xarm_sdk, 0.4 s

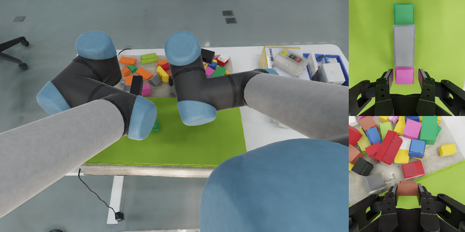R 576 -55 58, 37 -14 -92, -40 -91 -2, 30. L 473 176 45, 0 3 -100, -100 4 0, 44. Camera 86 -6 625, 57 2 -82, 0 -100 -3
right.set_servo_cartesian([576.4, -54.9, 58.0, -178.9, -23.3, -24.3])
right.set_gripper_position(298)
left.set_servo_cartesian([473.3, 176.4, 45.5, -180.0, 1.8, -92.5])
left.set_gripper_position(437)

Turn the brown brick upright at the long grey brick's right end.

right.set_servo_cartesian([558.5, -31.7, 115.2, -172.0, -36.5, -9.7])
right.set_gripper_position(0)
left.set_servo_cartesian([488.6, 160.7, 103.2, -185.6, 0.0, -88.0])
left.set_gripper_position(436)
